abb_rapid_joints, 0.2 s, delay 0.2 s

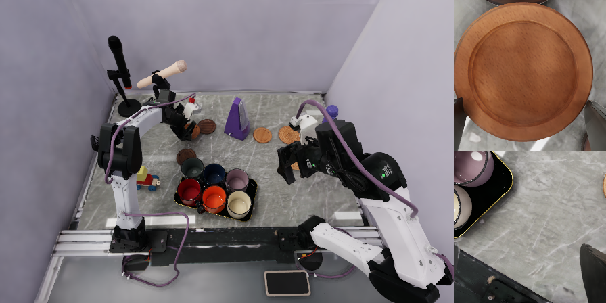R joints 30 54 81 -74 -1 0, 170 -202 303, 60 36 -71, 51 -86 0, 88. L joints -11 123 94 -36 27 41, 469 167 51, 29 -51 -81, -84 -53 3, 84. Camera -124 7 858, 51 -3 -86, -2 -100 2
T_ROB_R: MoveAbsJ [30.1,54.1,81.1,-73.7,-1.3,0.4], vmax, fine, tool0;
T_ROB_R: g_MoveTo 88.4;
T_ROB_L: MoveAbsJ [-11.0,123.0,93.7,-36.1,26.5,40.5], vmax, fine, tool0;
T_ROB_L: g_MoveTo 84.2;

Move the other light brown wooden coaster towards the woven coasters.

T_ROB_R: g_MoveTo 89.0;
T_ROB_L: MoveAbsJ [-18.9,117.1,94.7,-37.2,26.1,39.1], vmax, fine, tool0;
T_ROB_L: g_MoveTo 69.6;
